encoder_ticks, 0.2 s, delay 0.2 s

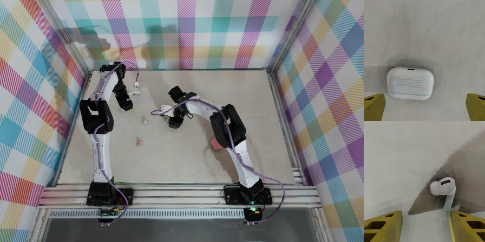R joints 37 132 102 -42 -17 -43, 381 37 16, 6 40 -91, 99 -13 1, 42. L joints -2 139 129 -78 0 60, 476 290 60, 2 0 -100, -88 -47 -2, 75. Camera -150 -24 942, 50 1 -87, 0 -100 -1
2466,3552,3208,1567,1857,1561,42,2021,3629,3512,1157,2048,2735,75

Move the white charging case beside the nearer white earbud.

2471,3385,2934,1879,1687,1639,68,2021,3629,3513,1140,2048,2741,76
